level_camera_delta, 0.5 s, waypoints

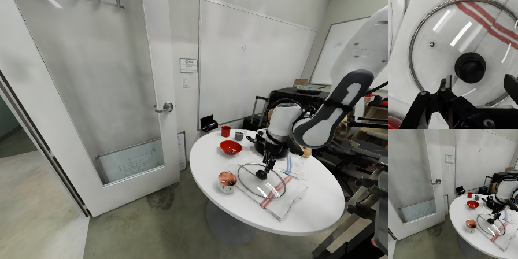R 383 474 501, 0 100 -1, -37 -1 -93, 71. Camera 577, 0 45 89, 100 -1 0

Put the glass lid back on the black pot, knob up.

R496552504501500500499
